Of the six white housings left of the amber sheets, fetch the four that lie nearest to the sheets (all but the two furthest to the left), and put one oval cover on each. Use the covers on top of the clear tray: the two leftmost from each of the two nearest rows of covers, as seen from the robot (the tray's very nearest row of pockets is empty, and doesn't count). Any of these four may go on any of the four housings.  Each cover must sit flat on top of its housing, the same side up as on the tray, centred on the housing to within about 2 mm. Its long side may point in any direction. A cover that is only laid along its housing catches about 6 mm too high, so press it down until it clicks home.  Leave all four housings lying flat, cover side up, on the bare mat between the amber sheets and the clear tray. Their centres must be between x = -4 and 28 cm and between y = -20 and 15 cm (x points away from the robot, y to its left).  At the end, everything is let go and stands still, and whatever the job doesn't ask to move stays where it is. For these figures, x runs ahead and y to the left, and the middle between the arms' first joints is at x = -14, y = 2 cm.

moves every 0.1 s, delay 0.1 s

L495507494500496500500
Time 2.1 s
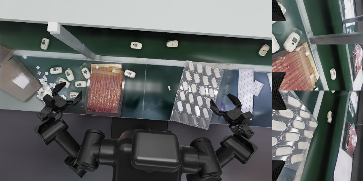C591 R625721243474557578595502530108e585695128 L405724258539559571588500452108e428702144

L490514488499493500500
L486521481498490501493e517490479
L483524478499488501493e518486476
L483528474498487500489
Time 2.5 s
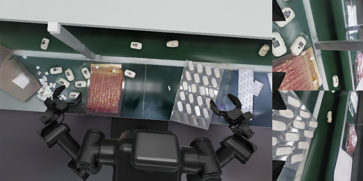C591 R625721243474557578595502530108e585695128 L401729254530560574593501462106e433700140

L483529474498487500492
L485524479498489500492e504475474
L488522480497491500495e496472475
L494513487498495500500
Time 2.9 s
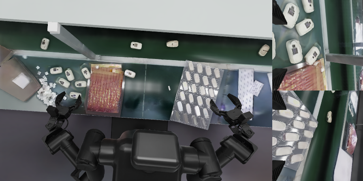C591 R625721243474557578595502530108e585695128 L394738245516561578598501479096e439694131

L500506494
hold
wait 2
R494504503494501498493 L500509499
R487508505488501496493 L499517499500498500500
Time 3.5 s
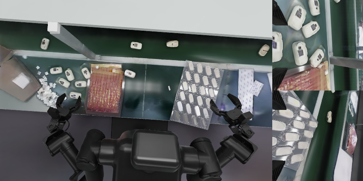C591 R626721243475559577596502529108e586694129 L393741243514562577598501482094e438691128

R478508508485500494486 L499520499e492492496
R477509509484500494489e543490511 L501517500e486489495
R475509508484500494485e550493523 L501514497
R477509505483500494489 L501510498
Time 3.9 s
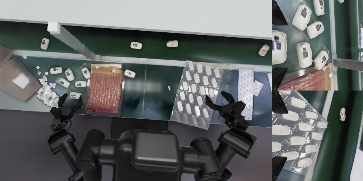C591 R619726246483576563597502525094e598692132 L393747243512561578599501484094e436688127

R477508505486498495485 L500504500500500500474e485488495
R485501506491498496489 L500502501500500500474e481483494
R486502502489501496493e566451531 L501503497498501500478
R497502500491503496500e558451524 L501503498499501500491
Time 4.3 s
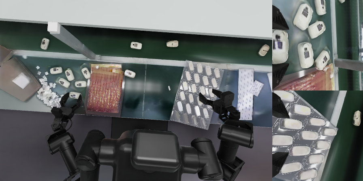C591 R611729247486586549596501527079e614689143 L392748243512561578599501484078e431684126

R487503495490504496488e549459527 L501503498499500500491e486486496
R478503491490505497489e544459524 L501503498499500500491e482481495
R469506482489505497478e539456518 L503490497
R463511473488506498483e534454513 L503476498
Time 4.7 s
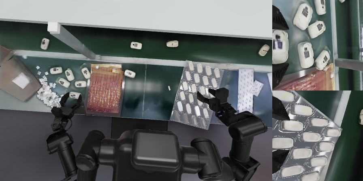C591 R608732247490589544597499525067e625680148 L393748243513562578599501484078e427679124

R463517467487506498477e527459510 L518467505501503501490e490471490
R466521464487505498484e519469509 L534467510501505501490e487467490
R478523474491501500488 L555482512500508500490
R488520488496500500494 L565493514500509500490
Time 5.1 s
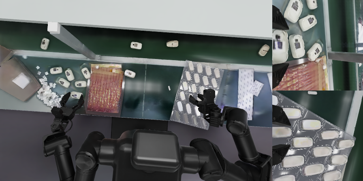C591 R595737238495594533598499518044e634668151 L402738244515562577598501480078e425671121

R496512495 L571498515501510499490
R497504497 L571497515501510499490e480490505
L571497515501510498490e474493510
L573498513500510498490
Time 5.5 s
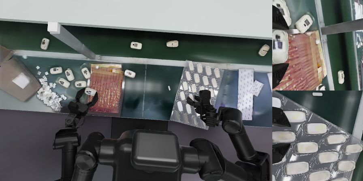C591 R594741236496595531598499517040e634668151 L428738250524562574594502467078e421669122

L571498513500509499490
L572496515501510498490
L572495515501510498490
L572495515501509498490
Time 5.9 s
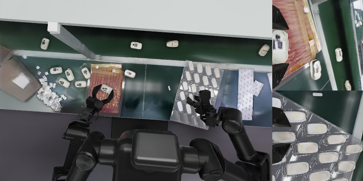C591 R593741236495595531598499517040e634668151 L454739255534563570590501456078e414675129

L574494515501510498490
L573495515501510498490
L572494515502510498490
L573494514502510498490
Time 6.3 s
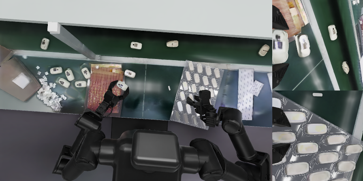C591 R593741236495595531598499517040e634668151 L482739261542563565583501445078e411692146

L572496514501510499490
L571496514501510499490
L570496514501510499490
L569498513501510499490
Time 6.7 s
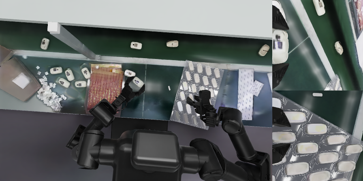C591 R593741236495595531598499517040e634668151 L509738266551563559575500434078e420709168

L569498513501509499490
L568499512500509500490
L566500511500509500490
L563502512501509500490
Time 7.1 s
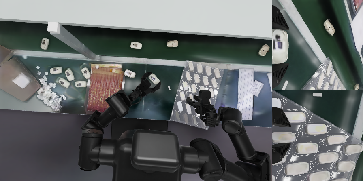C591 R593741236495595531598499517040e634668151 L536738271559562552566500425078e436717187

L541518507500506501490
L520532503
L505534499
L501527496e487498501
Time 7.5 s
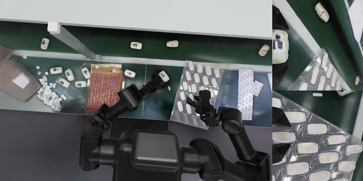C591 R593741236495595531598499517040e634668151 L551744275562562549561501421078e444718197

L499515496e489498502
L497508499
L497505499
L497505499
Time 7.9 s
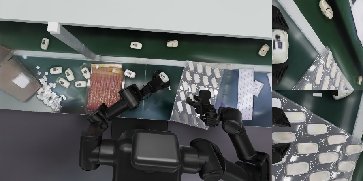C591 R593741236495595531598499517040e634668151 L552748274562562548561500421078e442718198

L497505499
L497505499
L497505499
L497505499
L497504499
L498504499
R502501500500499500500 L498504499500500500517
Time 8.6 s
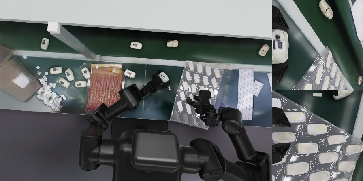C591 R593741236495595531598499517040e634668151 L552748274562561548561500421078e442718198

R503501499500498500500 L497504499500500500517
R505501500500497500500 L498503498500500501514
R506501500 L502497499500500499506
R505500500 L503495500
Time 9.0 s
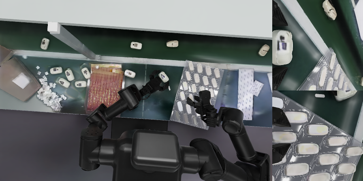C591 R594742235494595530598500521040e633668151 L551750274561563548561501421093e441718197

R503501500 L502496500e495498507
R502503500e503493499 L501497500e495498508
R501505500e503492499 L499497502
R501505499 L500498500
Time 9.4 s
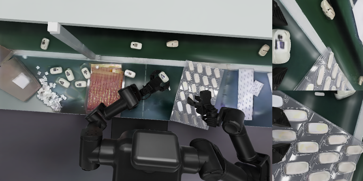C591 R595743236494595531598499521040e633668150 L551749274562562548561500421093e440717199

R500504499 L500498500
R500504499 L500497500
R501504499 L500495500
R501504499 L500494501
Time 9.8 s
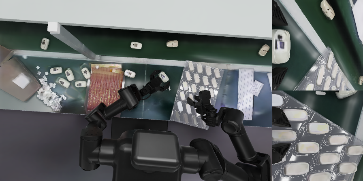C591 R595744236494595531598499521040e634667150 L551748274562562548561500421093e440717199

R501504500 L501494501e497498508
R501503500 L501495501e496498509
R501502500 L500495501
R501502500 L500495500
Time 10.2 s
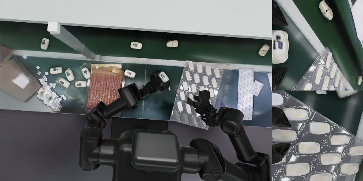C591 R595745235494595530598499521040e633667150 L551746274562562548561500421093e439717201

R500503500 L500495500
R500502500 L500495501
R501502500 L501495500
R501502500 L501495500
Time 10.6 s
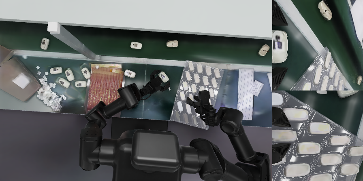C591 R595746235494595530598499521040e633667150 L551745274562562548561501421093e439717201

R501502500 L500494500e497498507
R501502500e501496499 L500494501e497498508
R501502500 L500494502
R501502499 L501496500
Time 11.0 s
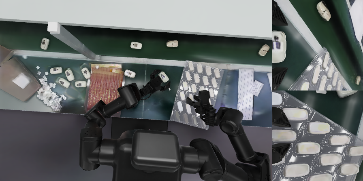C591 R595746236494595531598500521040e633667150 L551743274562562548561500421093e439716203

R500500500 L500500500
L500500500
R500500500
R501500500
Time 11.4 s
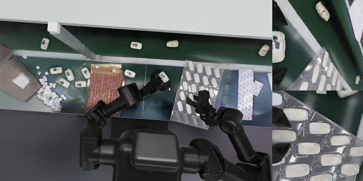C591 R594746236494595531598499521040e634667150 L551743274562562548561500421093e439716203

hold
hold
R501500500500500500475 L493491499
R501501500500500500475 L486482500
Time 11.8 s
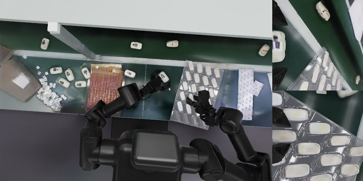C591 R594746236494595530598500521038e634667150 L551743273562562548561500421093e438716203

R502501500501500500480 L465484503501501500500
R503501500500500500489 L448494502501502500500
R502493499500501499489 L435501503500502501500
R501485499500500499489 L436499501500503500500
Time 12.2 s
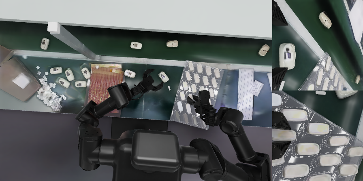C591 R595745236494595531598500521027e634667150 L536739274563562546559500419093e425712201

R491480507503497501490 L434499502
R485480514506495502490 L434501501500502500500e447466472
R474487522510493504490 L434501500e452462470
R467494528512491504490 L432502501500502501500
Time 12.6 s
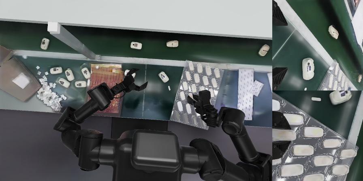C591 R591739239491593536597500525027e634666151 L510738274566562544555500417093e402699193

R460499527512490505490 L433502500
R458499528513489505490 L431504501500502501500
R458499527510489504490 L432505500
R458500526507489503490 L431506500499501502500e488473472
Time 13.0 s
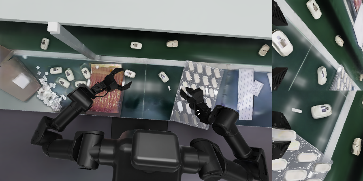C591 R577738251481585550593499537027e634671156 L484738274568561541552501414093e387681183

R462500528499489499490 L431505500499502501500e496486471
R467501523493491497490 L430503503500501501500
R478497523494492495490e494517567 L455504503
R472495528493490494490e476533576 L457502502500500501500
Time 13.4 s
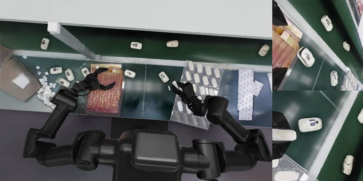C591 R564740259476586544588500547027e636673177 L459739274568562539549501413093e384674174

R462494535492489494490 L447500500500502500500
R458493537492488494490e460520590 L430503504500501501500
R459492535492488495490e462502584 L431503504
R472498526495492496490 L434503511500501501500e499504512
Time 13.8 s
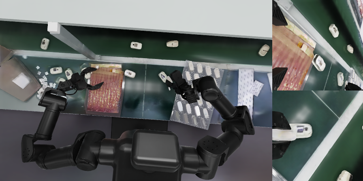C591 R553740268479593530582500558027e626683203 L438739274570562536545500411093e384673172

R484506516498496497490 L438501517e498505524
R492507504 L454504519501501500500
R495502501e504489506 L468510514
R498499501e507488504 L485508507
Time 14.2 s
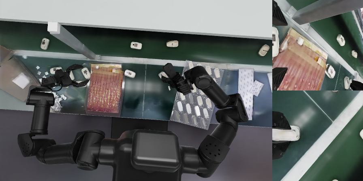C591 R548742273481595525579499562027e619682216 L417741279571562534543501410093e383674179

R500498501 L495503503
R498499499
R497499499
R498499499
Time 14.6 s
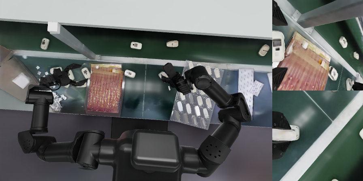C591 R548742274482595525579499562027e620680217 L415743280571562534543501410093e383674182

hold
hold
hold
hold
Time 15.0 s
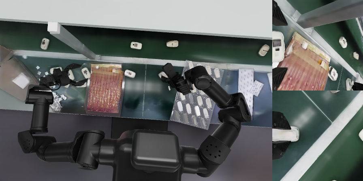C591 R547741274481595525578499562027e620680217 L415742280571562534543501410093e383674182

hold
L500501500
L500503500500499500500
L500504500
L500505500500498500500
L500505500
L500505499
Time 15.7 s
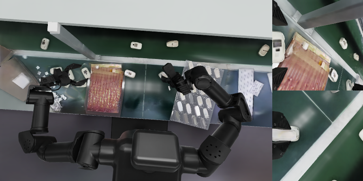C591 R547741274481595525578499562027e620679217 L415743280570562536545501410093e383675181

L501505499499499500500
L500505500
L500505500
L500505500
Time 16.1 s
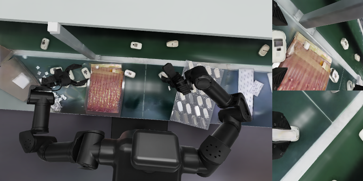C591 R547741274481595525578499562027e620679217 L415745280570562535545500411093e384675181

L500505500
L500505501
L499505501
L499505500
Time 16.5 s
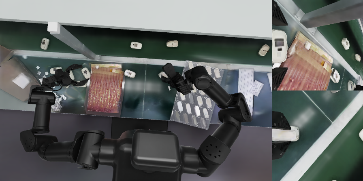C591 R547741274481595525578499562027e620679217 L415747280570562535545500411093e384676182

L500505500
L500503500
hold
hold
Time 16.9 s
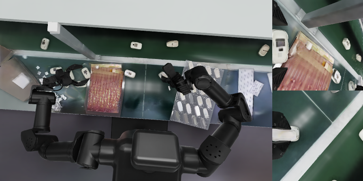C591 R547741274481595525578499562027e620679217 L415748280570562535545500411093e384677182

hold
R497501500 L500501500501499501474
R495501500 L500501500501499501474
R496502499 L501501499500500500479
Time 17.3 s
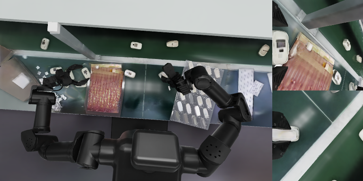C591 R547741274481595525578499562027e620679217 L415748280569562537546501411084e384677182

R498504500e503494502 L500500500500500500491
R499506500e504493501 L501488500500500500491
R502506500 L502476499500500500491
R501506499 L516469499
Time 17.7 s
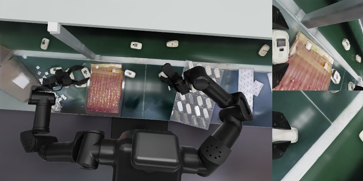C591 R546743274481595525578499562027e621678218 L415745280569562536546500411078e384676180

R500507499 L530469496500499500490
R500507499 L549481493500498500490
R500506499e503496500 L560492492
R499503499e503494502 L566498489500499500490
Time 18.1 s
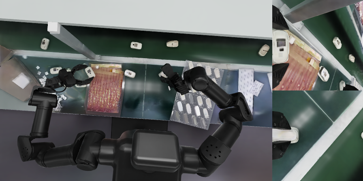C591 R546745274481595526578499562027e621679217 L428736279568563539549500413078e383672174

R499503498 L566499490e506510490
R499503498499500500514 L567500488500499499490e507512494
R499503498499500500514 L567497491501498499490
R499501498499500500511 L567497490
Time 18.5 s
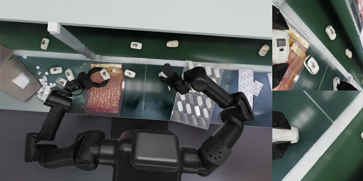C591 R547745274481595526579499562035e622677218 L456737276566563542553501415078e385676172

R499498498499500500505 L567497490500499499490
R502486497 L566497491
R505474496 L567497490501499499490
R520479480501504500500e525480481 L567497491e521537519
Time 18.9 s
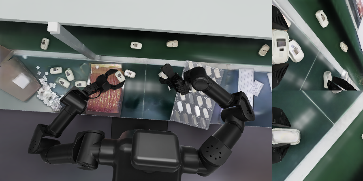C591 R546742272481595524579500562040e623675217 L478737273564563543555501417078e388681177

R532488465502509500500e536478460 L569496489500499499490e531546519
R541499451500511499500 L568494492
R542502446499511500500 L568493491501499498490
R544503445499511500500 L567495492
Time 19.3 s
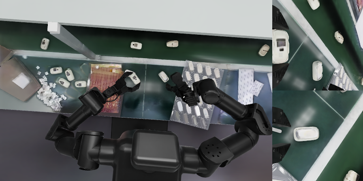C591 R558738258483595528586500552040e635664202 L504738270563563545558500419078e400697185

R545502444499510499500 L568495491501499499490
R545503443499510498500 L561499493501498499490e557533512
R546504441498511498500 L556504492e553525506
R544505439497511498500 L533519494
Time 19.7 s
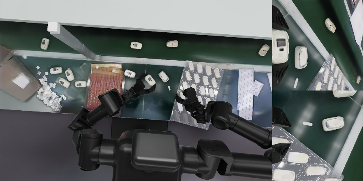C591 R575738239487594532593500538040e644635181 L529737267562562548561501420078e419712191

R543504441497511498500 L514528496
R532510455497508499500e485458491 L500529499
R523516468497506499500e494485502 L499522497
R511513482497503500500 L499511499
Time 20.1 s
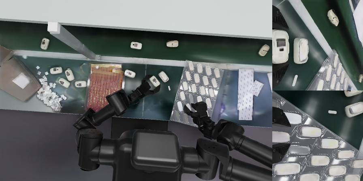C591 R589740221492594532596499527040e638611172 L535746266563561548560500420078e424714190

R504505491 L499505499
hold
L499502499
L499502499
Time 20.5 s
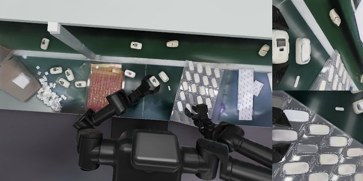C591 R590742218492595530597500525040e638611173 L535747266563562548560500420078e423713190

L499502499
hold
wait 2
R500504501500501500500 L500501499499499501517
R500507501500502500500 L500501499499499501517
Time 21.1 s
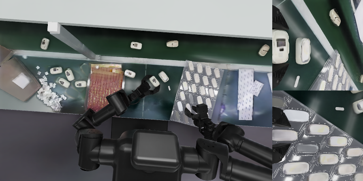C591 R590743218492595530597500524040e639612173 L535748266562562548561501421079e424714190

R500509501 L500498500500500500514
R500509499 L501493502501500499506
R501507499 L497482501
R500505499 L495471501
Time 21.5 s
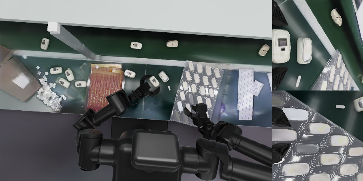C591 R590745218493595531597500523040e640615174 L534748265562563547560500420093e423713190

R500504500 L475471503500502503500
R501503500 L457478502499506507500
R502502499500500499475 L442487505499507510493
R502502499500500499475 L438491504499507510493
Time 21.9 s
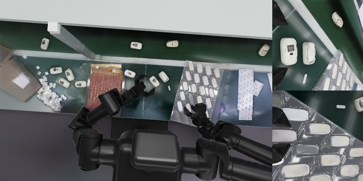C591 R590746218493595531597500523038e640616174 L522741263561569541555501416093e416709192

R501502499500500500480 L435495504498506510491
R503502498500500499489 L435497503498506510494
R502490499499500499489 L436498501498507510493
R500478501499500500489 L436498500498507510495
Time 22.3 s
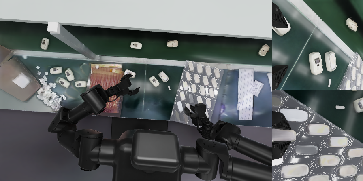C591 R590745218493595530597500523027e640616174 L494740263554579530544504410084e395691195

R483478516501496500490 L436499500498507510493
R470485527501493499490 L435501499497507511495
R454491538502490501490 L434502498496507511493
R448495545503489501490 L434502499497507511495
